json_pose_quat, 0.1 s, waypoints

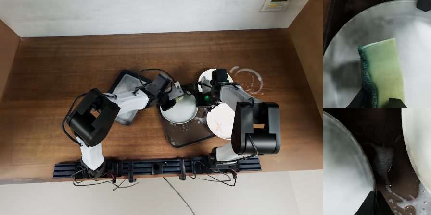R 292 -206 30, 20 33 -92, 10 -94 -32, 3. L 307 -88 33, 23 -55 -80, -93 -38 -1, 18. Camera -44 -24 843, 36 -1 -93, -4 -100 -1
{"right": {"position": [0.292, -0.206, 0.030], "rotation": [0.165, -0.980, -0.035, -0.109], "gripper": 0.003}, "left": {"position": [0.307, -0.088, 0.033], "rotation": [0.171, 0.788, -0.530, 0.262], "gripper": 0.018}}

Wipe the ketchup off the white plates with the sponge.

{"right": {"position": [0.292, -0.205, 0.031], "rotation": [0.166, -0.979, -0.033, -0.110], "gripper": 0.000}, "left": {"position": [0.278, -0.089, 0.024], "rotation": [0.174, 0.783, -0.541, 0.251], "gripper": 0.011}}
